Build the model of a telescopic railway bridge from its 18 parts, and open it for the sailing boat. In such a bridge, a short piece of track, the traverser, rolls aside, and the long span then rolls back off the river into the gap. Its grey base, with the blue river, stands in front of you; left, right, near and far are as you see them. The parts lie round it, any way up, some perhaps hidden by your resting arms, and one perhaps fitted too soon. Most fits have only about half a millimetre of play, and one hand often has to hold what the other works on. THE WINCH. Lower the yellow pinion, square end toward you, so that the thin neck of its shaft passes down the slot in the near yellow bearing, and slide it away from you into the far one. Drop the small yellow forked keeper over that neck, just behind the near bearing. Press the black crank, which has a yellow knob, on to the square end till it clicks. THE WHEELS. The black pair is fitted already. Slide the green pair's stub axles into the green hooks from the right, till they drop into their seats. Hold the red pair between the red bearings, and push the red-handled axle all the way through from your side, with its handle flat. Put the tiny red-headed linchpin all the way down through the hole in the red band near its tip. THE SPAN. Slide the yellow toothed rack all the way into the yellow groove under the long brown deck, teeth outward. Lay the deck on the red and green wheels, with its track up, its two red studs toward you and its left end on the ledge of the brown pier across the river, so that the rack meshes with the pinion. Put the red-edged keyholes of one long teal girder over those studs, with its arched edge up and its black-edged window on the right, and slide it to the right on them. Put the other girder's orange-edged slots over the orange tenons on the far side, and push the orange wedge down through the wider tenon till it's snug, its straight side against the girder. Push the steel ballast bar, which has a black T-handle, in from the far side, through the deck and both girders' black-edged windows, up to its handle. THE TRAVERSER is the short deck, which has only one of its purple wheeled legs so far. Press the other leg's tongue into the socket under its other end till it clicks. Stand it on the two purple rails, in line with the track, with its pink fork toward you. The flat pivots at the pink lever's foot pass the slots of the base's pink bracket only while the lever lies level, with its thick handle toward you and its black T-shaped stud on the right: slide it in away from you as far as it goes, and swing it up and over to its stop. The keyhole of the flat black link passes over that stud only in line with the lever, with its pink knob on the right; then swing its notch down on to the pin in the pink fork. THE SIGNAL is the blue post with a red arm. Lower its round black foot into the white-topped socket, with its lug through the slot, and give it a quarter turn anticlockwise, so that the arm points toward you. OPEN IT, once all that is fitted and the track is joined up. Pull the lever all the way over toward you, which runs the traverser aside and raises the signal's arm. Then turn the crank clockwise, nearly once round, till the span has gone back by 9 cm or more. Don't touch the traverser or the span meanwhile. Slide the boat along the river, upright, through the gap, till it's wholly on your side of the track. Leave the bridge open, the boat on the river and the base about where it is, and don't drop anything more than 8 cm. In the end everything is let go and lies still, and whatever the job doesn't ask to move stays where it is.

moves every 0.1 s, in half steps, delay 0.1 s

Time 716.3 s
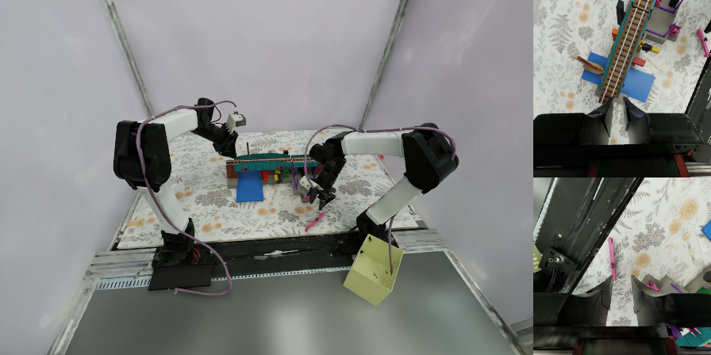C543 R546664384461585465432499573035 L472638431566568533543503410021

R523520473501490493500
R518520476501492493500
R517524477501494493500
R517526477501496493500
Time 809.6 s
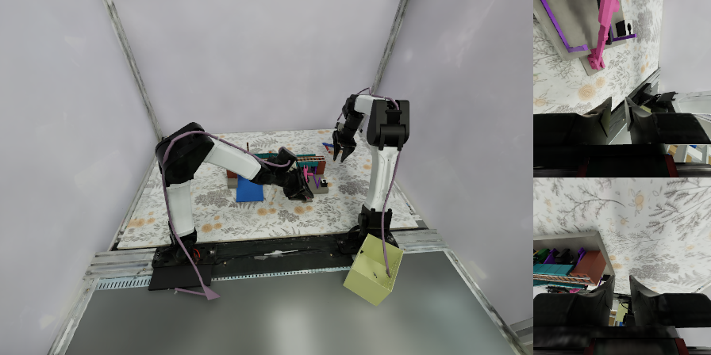C543 R580659451483599503599517500028 L542659395571563532569429486028

R521522547506442466505
R519522548507444464505
R518520550506444463500
R518518550507444461500
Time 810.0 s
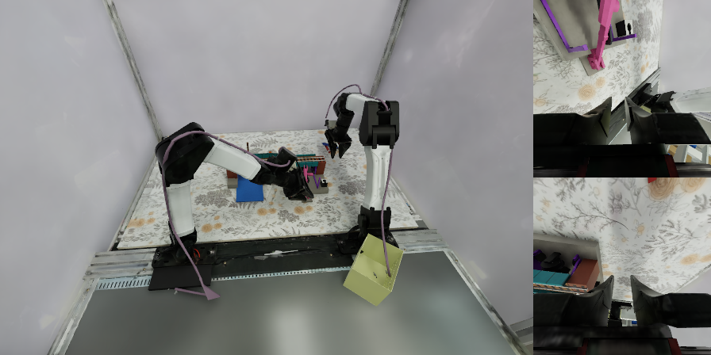C543 R580661458493600506597505526033 L542659395571563532569429486028

R517516554507444461500
R518516553508444460500
R517512557508446460500
R519512558510446458500
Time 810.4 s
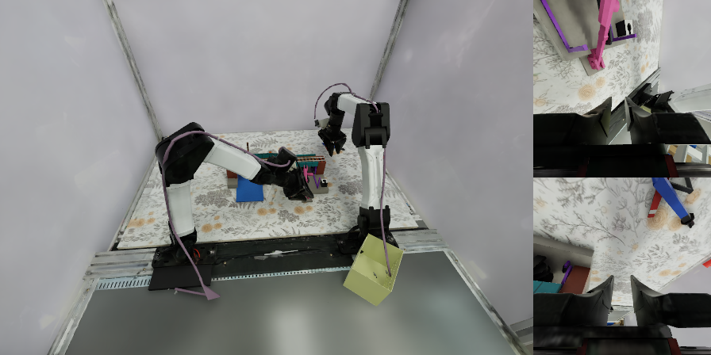C543 R580663465503599510587492549033 L542659395571563532569429486028

R519508564510448458500
R519508564509448455500
R519504569512448455500
R517502570512448452500
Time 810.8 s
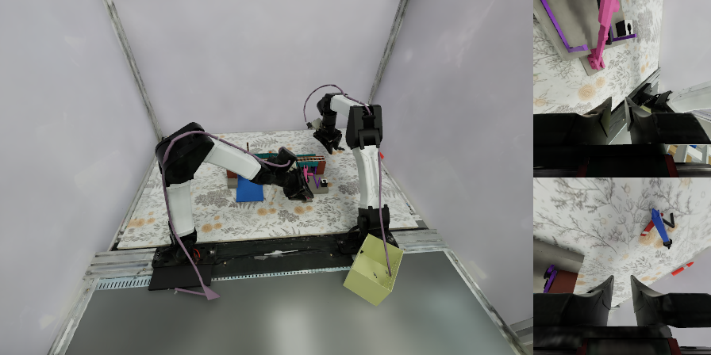C543 R580664473514598515570480568033 L542659395571563532569429486028

R517500572512450452500
R517496575513452451500
R517494572512454449500
R516494567510458451500
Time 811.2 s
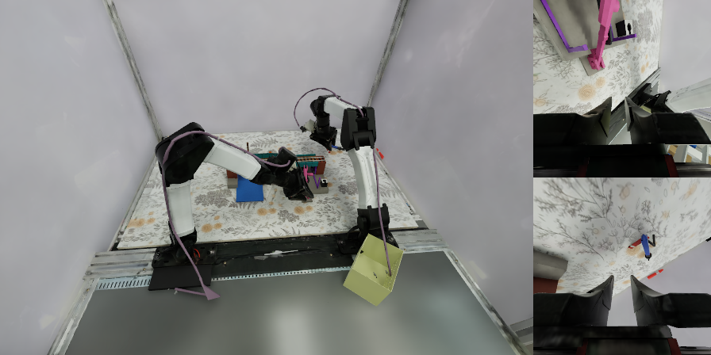C543 R580664481524594523548468581033 L542659395571563532569429486028

R516492558511466457500
R514492551510472461500
R513492546510478464500
R512496542509482465500
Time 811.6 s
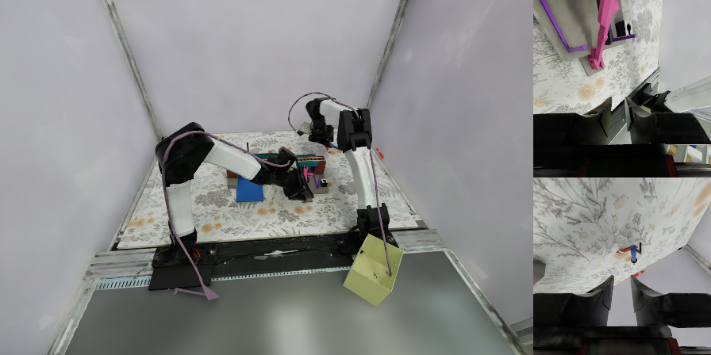C543 R581664486532590529531461587033 L542659395571562532569429485028

R510498538508486470500
R512500532507492477500
R515502526508496481500
R519504524509500484500
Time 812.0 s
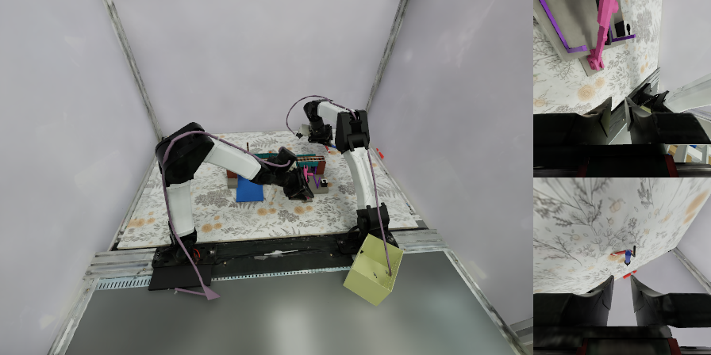C543 R581665489535588532523459588033 L542659395571562532569429485028

R519504521507500485500
R518506516506502484500
R518506513505502485500
R518504513505502485500
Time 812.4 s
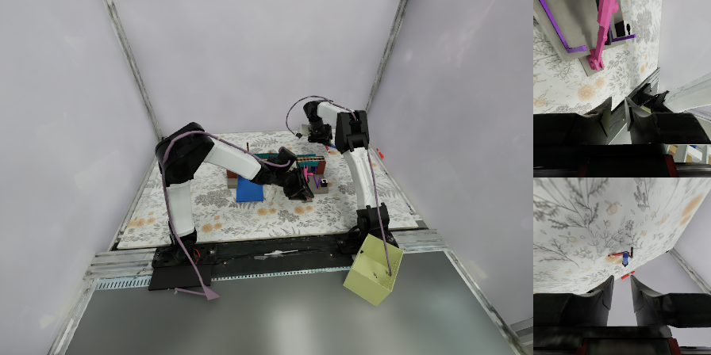C543 R581665490536588533521458588033 L542659395571562532569429485028

R518502513506504487500
R518502513506504487500
R516500512506504487500
R513498509505502491500
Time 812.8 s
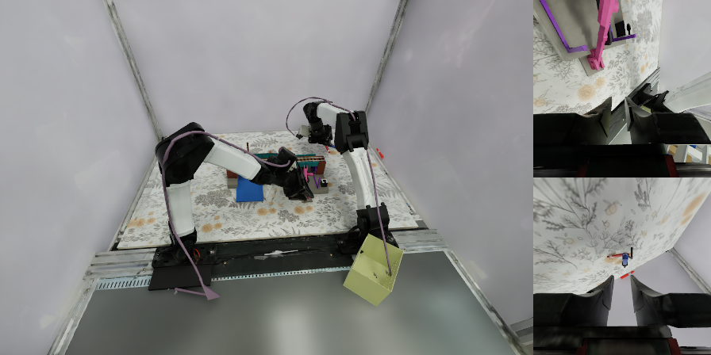C543 R582666491539586533521457588033 L542659395571563532569429485028

R508492507505502494500
R505492504
R500494500
hold
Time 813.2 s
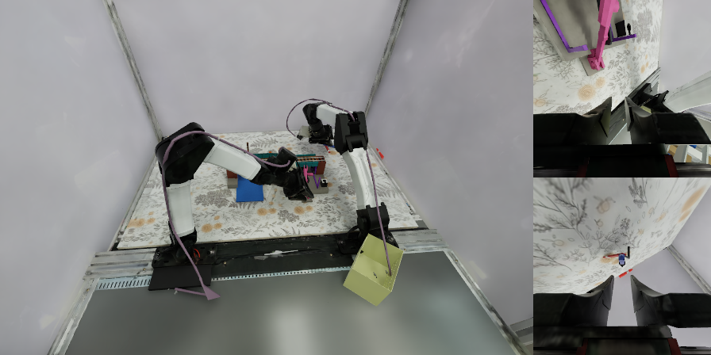C543 R583666492542584535520454587033 L542659395571563532569429485028

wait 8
R501504498
R504508501
R506514502
R506518505
R506524508
R509528508
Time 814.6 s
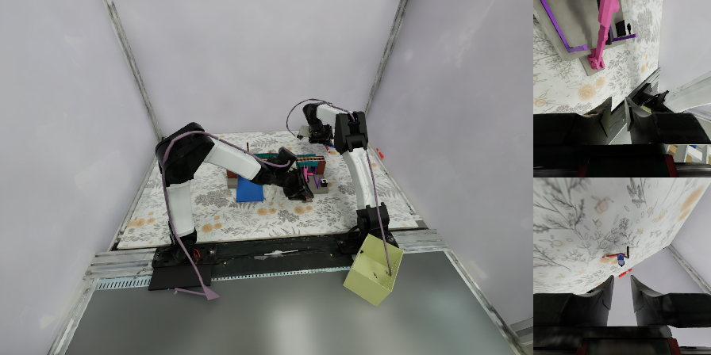C543 R583666492542584535520454586033 L542659395571563532569429485028

R509534508
R509540508
R508544507
R508548507494498500500
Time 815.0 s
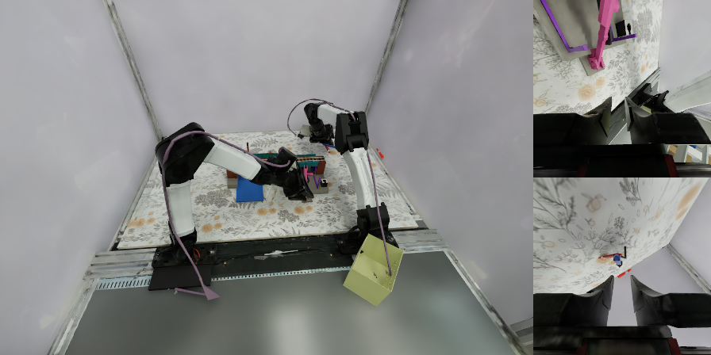C543 R585666494542583537520452585033 L542659395571563532569429485028

R506550502493498499500
R504546501492498501500
R501542498493498502500
R501536498494498500500
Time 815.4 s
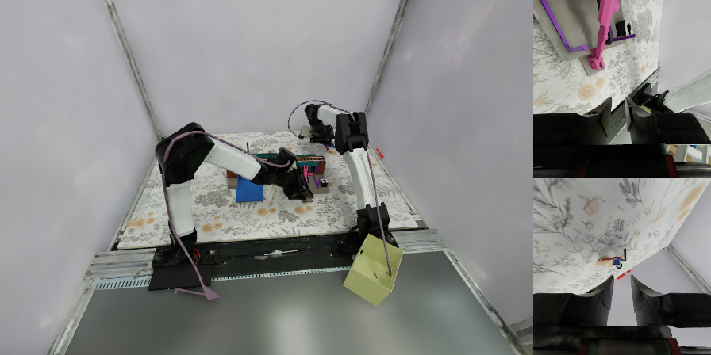C543 R585667494542583536520453586033 L542659395571563532569429485028

R500534500
R501532498
R501530498
R501524498
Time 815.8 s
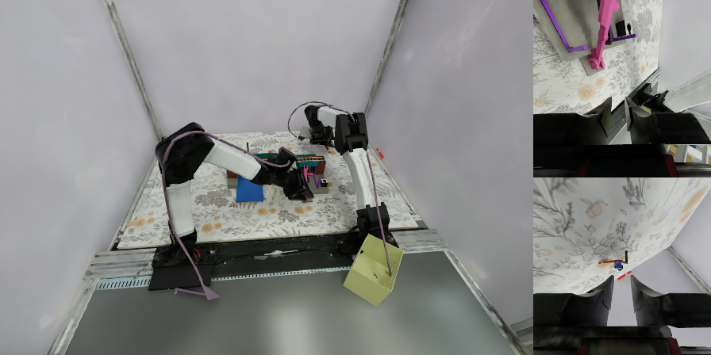C543 R585670494542584536519454586033 L542659395571563532569429485028

R500514500
R499504502
R497496500
R499494502
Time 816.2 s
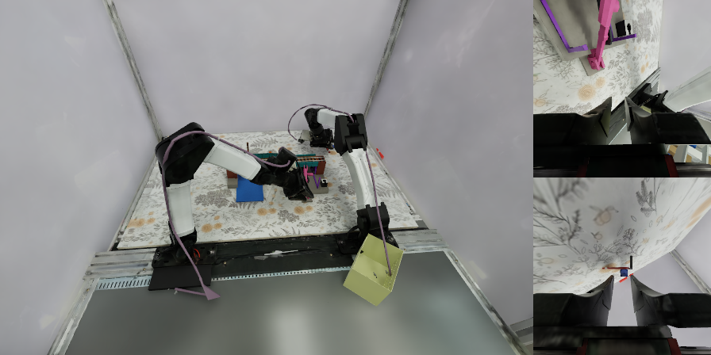C543 R586673494541584534519455587033 L542659395571563532569429485028

R499494502
R497494500
R498494499
R498494499
R500494500
R500494500
R500494500
R500494500
R500494500
R500494500
R500494500
R500494500
R500496500
R502498501
R503502505
R505506507
R505508510
R503508508
R503508508
R503508508
R503508508
R503508508
R503508508
R503510508
R502512504
R502510501
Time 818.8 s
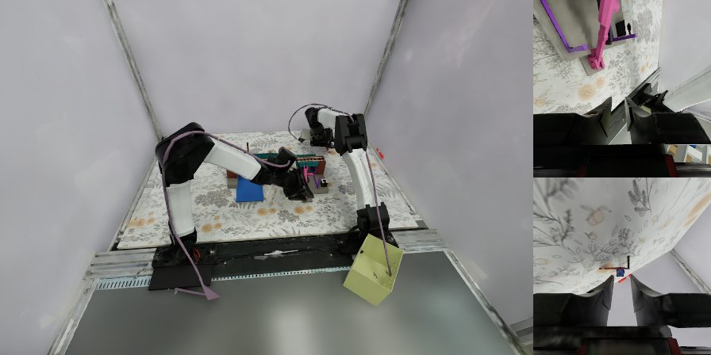C543 R586673495541584535519455587033 L542659395571563532569429485028

R500506500
hold
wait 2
R499500502
R499502502
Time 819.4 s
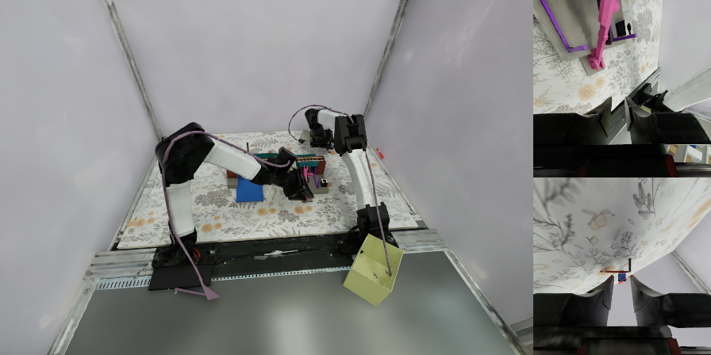C543 R586674495541584535519455587033 L542659395571563532569429485028

hold
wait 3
R497502500499500502467
R497502500499500502467
R497502500500500500478
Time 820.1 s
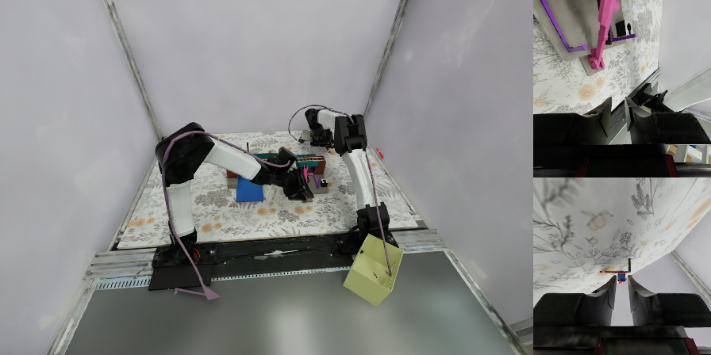C543 R586674496541584535519454587009 L542659395571563532569429485028

R500500497500500500492
R500502497498500499492
R500502497498500499492
hold
hold
hold
hold
R503500497
R503500497
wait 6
R501492496
R501484496
R497464495500502500492
R492444493503502503492
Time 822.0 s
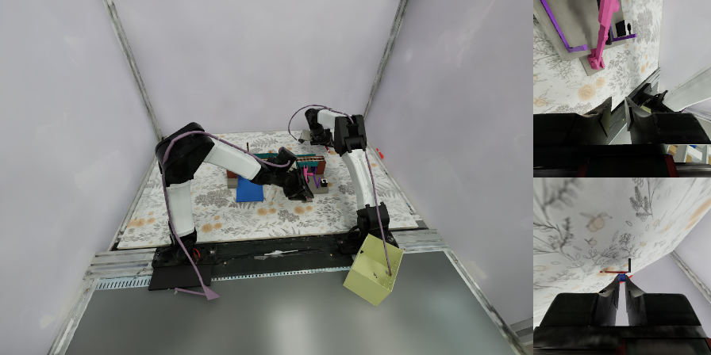C543 R586674495541584534519455587009 L542659395571563532569429485028

R484424479511510509492
R477414465521518515492
R466400442530526523492
R455378430541530530492
